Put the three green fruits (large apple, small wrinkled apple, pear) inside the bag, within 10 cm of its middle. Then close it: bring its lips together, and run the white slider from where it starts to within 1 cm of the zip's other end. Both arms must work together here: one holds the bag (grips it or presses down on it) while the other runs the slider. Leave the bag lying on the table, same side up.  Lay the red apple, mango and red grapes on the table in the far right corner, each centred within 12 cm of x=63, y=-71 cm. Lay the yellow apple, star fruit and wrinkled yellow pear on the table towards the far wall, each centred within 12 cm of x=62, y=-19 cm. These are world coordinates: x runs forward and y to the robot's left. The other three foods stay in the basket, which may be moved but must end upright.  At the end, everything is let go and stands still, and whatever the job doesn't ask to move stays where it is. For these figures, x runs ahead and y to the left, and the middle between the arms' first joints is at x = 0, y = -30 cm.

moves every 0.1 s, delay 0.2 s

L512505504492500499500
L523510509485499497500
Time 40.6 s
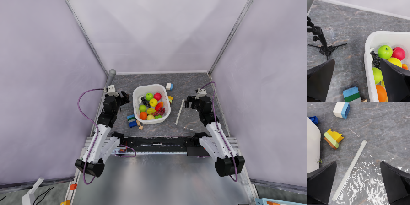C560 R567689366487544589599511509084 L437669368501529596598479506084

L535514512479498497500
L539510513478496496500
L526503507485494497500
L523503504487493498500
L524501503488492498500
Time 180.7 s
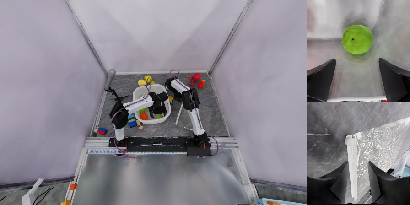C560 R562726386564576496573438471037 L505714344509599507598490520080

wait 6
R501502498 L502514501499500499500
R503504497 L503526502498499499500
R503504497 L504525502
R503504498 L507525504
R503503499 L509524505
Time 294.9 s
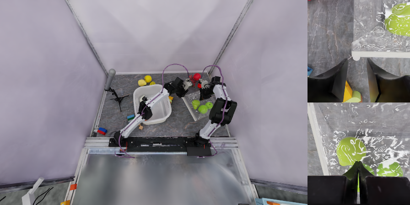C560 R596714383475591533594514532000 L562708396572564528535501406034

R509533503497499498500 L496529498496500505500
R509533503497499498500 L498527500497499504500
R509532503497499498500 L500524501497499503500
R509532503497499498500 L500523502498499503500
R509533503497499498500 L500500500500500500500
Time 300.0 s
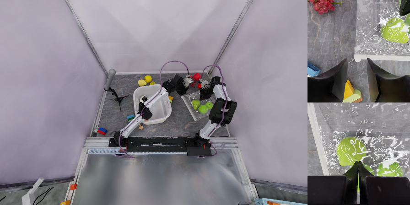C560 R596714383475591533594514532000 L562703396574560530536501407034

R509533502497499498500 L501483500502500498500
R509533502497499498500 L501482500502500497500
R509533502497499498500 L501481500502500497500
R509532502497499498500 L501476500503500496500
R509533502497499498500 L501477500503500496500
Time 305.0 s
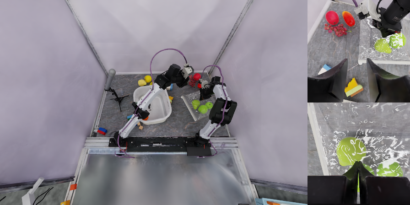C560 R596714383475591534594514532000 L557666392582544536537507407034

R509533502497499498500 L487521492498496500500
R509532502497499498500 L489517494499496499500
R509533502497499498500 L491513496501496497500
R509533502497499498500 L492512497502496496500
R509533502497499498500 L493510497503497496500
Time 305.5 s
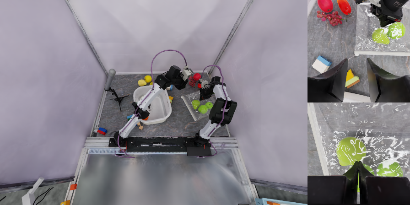C560 R596714383475591534594514532000 L554671389579552533537504407034

R509533502497499498500 L494507497504497495500
R509533502497499498500 L494501496504498494500
R509533502497499498500 L494496495505498493500
R509533502497499498500 L494492495506499492500
R509532502497499498500 L494492495506499492500
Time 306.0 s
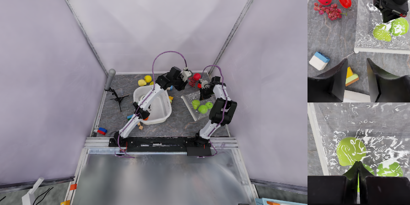C560 R596714383475591534594514532000 L554675390576556533539502408034

R509533502497499498500 L494492494506499492500
R509533502497499498500 L494492495506499492500
R509533502497499498500 L494492495506499492500
R509532502497499498500 L494492495506499492500
R509533502497499498500 L494492495506499492500
R509533502497499498500 L494493495506499492500
R509533502497499498500 L494493495506499492500
R509533502497499498500 L494493495506499492500
R509533502497499498500 L494493495506499492500
R509533502497499498500 L494493495506499492500
R509533502497499498500 L494493495506499492500
R509533502497499498500 L494493495506499492500
R509532502497499498500 L494493495506499492500
R509532502497499498500 L494493495506499492500
R509533502497499498500 L494493495506499492500
R509533502497499498500 L494493494506499492500
R509533502497499498500 L494493494506499492500
R509533502497499498500 L494494494506499492500
R509533502497499498500 L502485502502500497500
R509533502497499498500 L504483503502500497500
R509533502497499498500 L507493506
R509533502497499498500 L508517507498500503500
R509533502497499498500 L511555508492500509500
R509533502497499498500 L511581508487500515500
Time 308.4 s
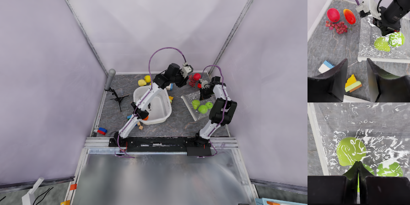C560 R596714383475591534594514532000 L555659391582541539540507409034

R509533502497499498500 L509589507485500518500
R509533502497499498500 L508589506485500518500
R509533502497499498500 L508590505484500519500
R509533502497499498500 L508590505484500519500
R509533502497499498500 L507590505484500519500
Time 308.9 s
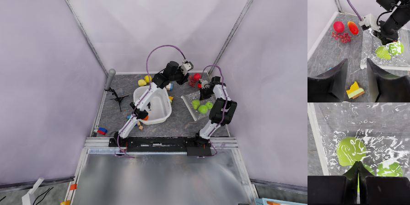C560 R596714383475591534594514532000 L556653392585534541540510409034

R509533502497499498500 L507587504485500518500
R509533502497499498500 L505579504486500517500
R509533502497499498500 L505574504488500514500
R509533502497499498500 L501566500490500512500
R509533502497499498500 L498557498492500509500
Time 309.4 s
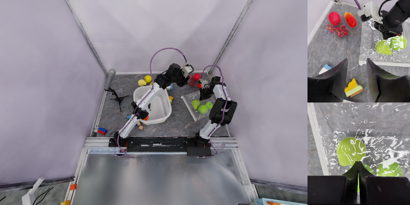C560 R596714383475591534594514532000 L557665393582543539540507408034

R509533502497499498500 L496549496494500507500
R509533502497499498500 L491530492497500503500
R509533502497499498500 L494489496504500495500
R509532502497499498500 L494476496506500493500
R509533502497499498500 L491481494504500495500
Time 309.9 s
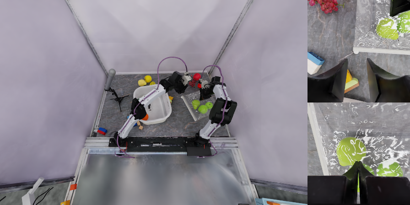C560 R596714383475591534594514532000 L557690392574559532539501408034

R509533502497499498500 L489495491
R509532502497499498500 L488507490
R509532502497499498500 L488510491
R509533502497499498500 L489508492
R509533502497499498500 L490502492
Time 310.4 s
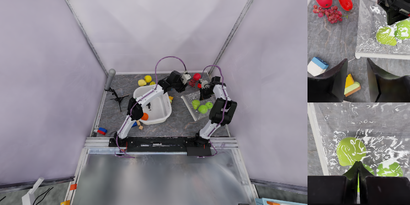C560 R596714383475591534594514532000 L557684392578551535539504408034

R509533502497499498500 L490500492
R509532502497499498500 L489501492
R509533502497499498500 L489501491
R509533502497499498500 L490502492
R509533502497499498500 L492504494
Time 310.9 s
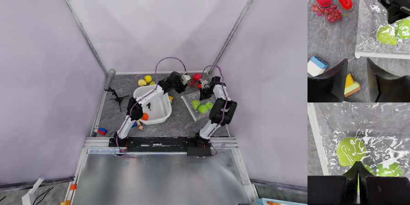C560 R596714383475591534594514532000 L557685392578551535539504408034

R509533502497499498500 L495508496
R509533502497499498500 L498513498498500503500
R509532502497499498500 L499513500498500502500
R509533502497499498500 L500510500
R509533502497499498500 L500509500
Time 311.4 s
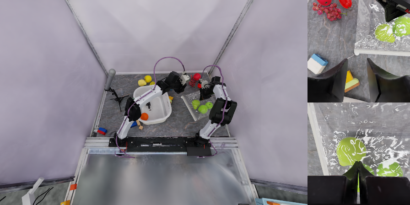C560 R596714383475591534594514532000 L554683390578551535539504408034

R509533502497499498500 L500506501
R509532502497499498500 L501502501
R509533502497499498500 L501502501
R509533502497499498500 L501502501
R509533502497499498500 L501502501
R509533502497499498500 L501502501
R509532502497499498500 L501502501
R509533502497499498500 L500503501
R509533502497499498500 L500502501
R509533502497499498500 L501503501
R509533502497499498500 L501503500
R509533502497499498500 L501503500
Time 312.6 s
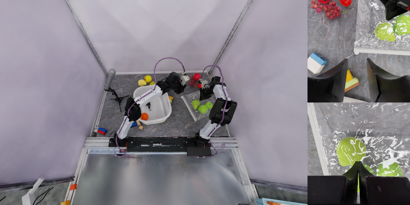C560 R596714383475591534594514532000 L554685390578552535539504408034

R509533502497499498500 L503517503498500502500
R509533502497499498500 L506532506497499504500
R509533502497499498500 L506534507497499504500
R509533502497499498500 L507540508496499505500
R509532502497499498500 L507536510497498504500
R509533502497499498500 L507523509
R509533502497499498500 L508524510499498502500
R509533502497499498500 L507524510499498502500
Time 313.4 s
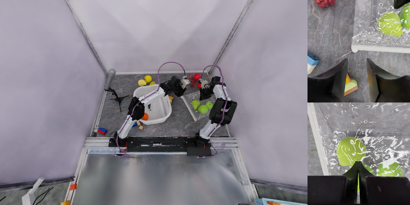C560 R596714383475591534594514532000 L556701392574559532539500408034

R509532502497499498500 L507519511
R509532502497499498500 L506520509
R509533502497499498500 L507516507
R509533502497499498500 L508511508502498500500
R509532502497499498500 L507507508
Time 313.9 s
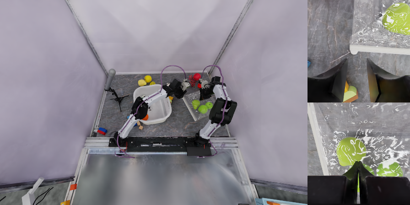C560 R596714383475591534594514532000 L558712393572563530540498408034

R509532502497499498500 L506504509502498499500
R509533502497499498500 L505503507502498499500
R509533502497499498500 L506502507502498499500
R509533502497499498500 L506502507502498499500
R509533502497499498500 L506503506502498499500
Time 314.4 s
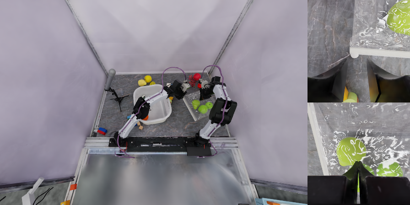C560 R596714383475591534594514532000 L560717394571563530540498408034

R509533502497499498500 L505503505
R509533502497499498500 L504501505
R509533502497499498500 L503498504
R509532502497499498500 L503497504
R509532502497499498500 L503495504503499500500
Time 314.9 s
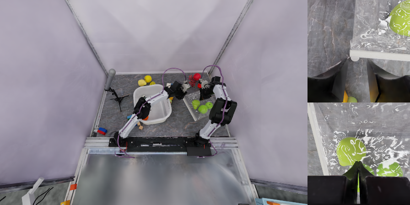C560 R596714383475591534594514532000 L561720395572563530540497409034

R509533502497499498500 L503495504503499500500
R509533502497499498500 L502496503
R509533502497499498500
R509532502497499498500
R509532502497499498500 L501501498
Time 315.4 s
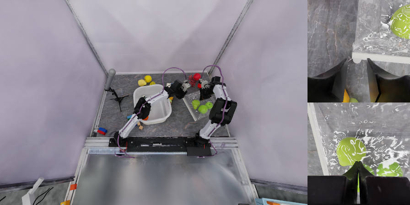C560 R596714383475591534594514532000 L562718397572562532542499409034

R509533502497499498500 L501501498
R509533502497499498500 L501501498
R509533502497499498500
R509533502497499498500
R509533502497499498500
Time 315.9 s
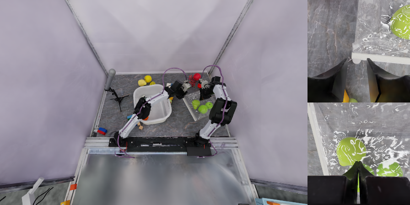C560 R596714383475591534594514532000 L562719396572562533542500409034

R509533502497499498500
R509533502497499498500 L502505501
R509533502497499498500 L505509502
R509533502497499498500 L505510501
R509533502497499498500 L503513500
R509533502497499498500 L500513498
R509533502497499498500 L501510498
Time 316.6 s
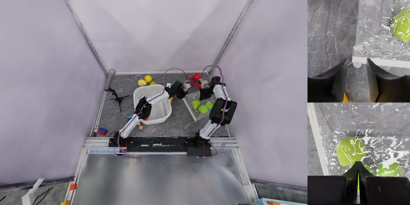C560 R596714383475591534594514532000 L564720397572561533542500409034

R509533502497499498500 L501509499
R509533502497499498500 L501511499
R509533502497499498500 L500514499
R509533502497499498500 L500515499
R509533502497499498500 L499515498
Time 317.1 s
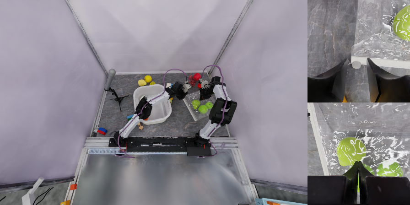C560 R596714383475591534594514532000 L564722397572562533542500409034

R509533502497499498500 L498514498
R509533502497499498500 L498514498
R509533502497499498500 L498514498
R509533502497499498500 L498514498
R509533502497499498500 L498514497
R509533502497499498500 L498514497
R509533502497499498500 L498514497
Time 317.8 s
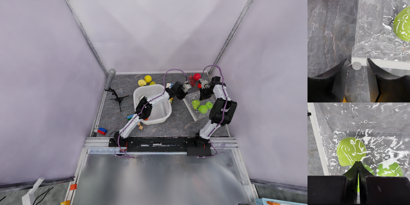C560 R596714383475591534594514532000 L564722398572561533542500409034

R509533502497499498500 L498514497
R509533502497499498500 L498514497
R509534502497499498500 L495513496
R509534502497499498500 L492512495
R509534502497499498500 L492512495
R509534502497499498500 L493512495498500502500
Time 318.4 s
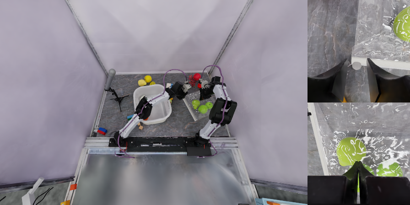C560 R596714383475591534594514532000 L564722398573560533542500409034

R509535502497499498500 L493512495497500503500
R509535502497499498500 L493512495497500503466
R509535502497499498500 L493513495497500503466
R509534502497499498500 L491513497498499504478
R509535501497499498500 L489512500498498504500
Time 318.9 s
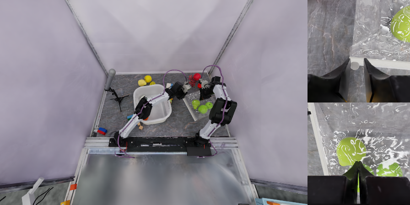C560 R596714383475591534594515532000 L565722397574559532540500408011

R509535501496499498500 L489512500498498504500
R509535501496499498500 L489512500497498504500
R509534501496499498500 L489512500497498504500
R510534501496499497500 L489512500497498504500
R510535501496499497500 L489512500497498504500
R509534501496499498500 L489512500497498504500
R510534501496499497500 L489512500497498504500
R509535501496499497500 L489512500497498504500
R510534501496499497500 L489512500498498504500
R510535501496499498500 L489512500498498504500
R510535501496499497500 L488505500497499506539
R510534501496499497500 L488497499496500508539
R509535501496499497500 L487495498495500508533
R509534501496499497500 L490493495495501506500
R510535501496499497500 L489497495496501505500
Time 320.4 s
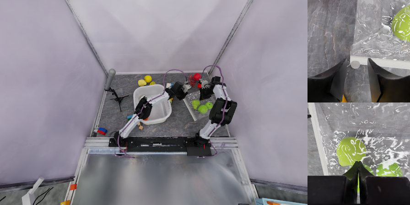C560 R596714383474590534594515532000 L564721397573560533541501409038

R510535501496499497500 L491499496497501503500
R510535501496499497500 L494497498
R510535501496499497500 L496495500
R510534501496499497500 L496495500
R509534501496499497500 L496495500
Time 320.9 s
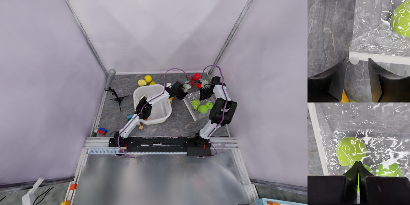C560 R596714383474590534594515532000 L563722396570564531540500408039

R509535501496499497500 L496495500
R510535501496499497500 L497494499
R510535501496499497500 L499494499
R510535501496499497500 L500493499
R510535501496499497500 L500493500
R510535501496499497500 L500493500
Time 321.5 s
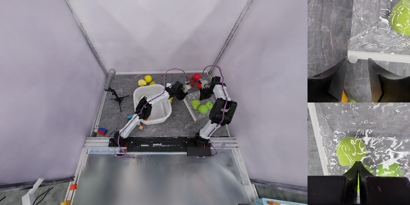C560 R596714383474590534594515532000 L562722395570565529539499408039

R509534501496499497500 L500493501
R509535501496499498500 L500493501
R510535501496499497500 L500493501
R510535501496499497500 L500493501
R509535501496499497500 L500493501
R509534501496499497500 L500494501
R509535501496499497500 L500497501
R510535501496499497500
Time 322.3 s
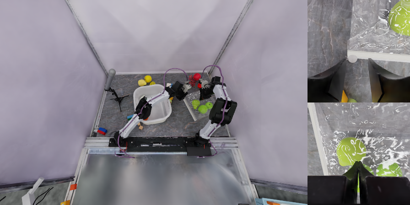C560 R596714383474590534594515532000 L562721395570565529539499408039

R510535501496499497500 L500503500
R510535501496499497500 L500503500
R510535501496499497500 L500503500
R509535501496499497500 L500503500
R509535501496499497500 L500503500
R510535501496499497500 L500503500
R510535501496499497500 L500503500
R509535501496499498500 L500504504500498500500
R509534501496499497500 L500505508
R509534501496499497500 L500505508
R510534501496499497500 L500505508
R509535501496499497500 L499509508
R510535501496499497500 L499515507
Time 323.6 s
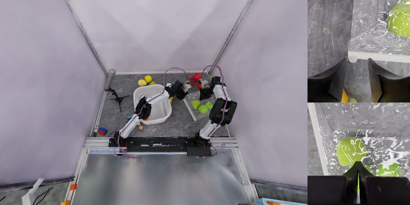C560 R596714383474590534594515532000 L563719395571564530539500408039

R510535501496499497500 L499519506
R509534501496499497500 L500522504
R509534501496499497500 L500525504
R510535501496499498500 L500529503
R510535501496499497500 L499530502498498502500
